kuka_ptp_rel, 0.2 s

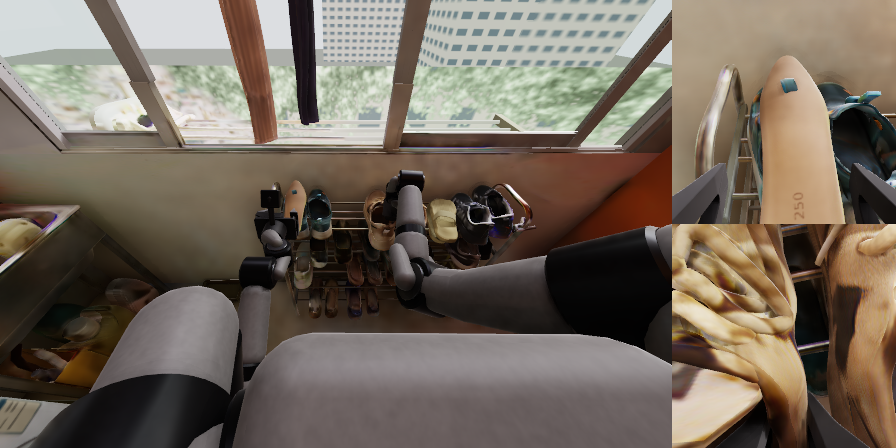R joints -13 -26 14 -85 -27 76 -2, 623 -153 74, 40 -7 -92, -16 -99 0, 16. L joints 30 14 2 -144 5 34 1, 528 213 191, 97 1 -23, 0 -100 -1, 61. Torso joints 663. Base. Camera 66 59 621, 69 0 -72, 0 -100 1

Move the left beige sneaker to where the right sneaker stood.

R: PTP_REL {A1 -0.11, A2 -0.01, A3 -0.07, A4 -0.19, A5 0.00, A6 0.00, A7 0.00}
R: GRIP(32.8)
L: PTP_REL {A1 2.52, A2 -1.43, A3 1.72, A4 -0.79, A5 3.73, A6 -1.53, A7 -1.75}
L: GRIP(59.8)
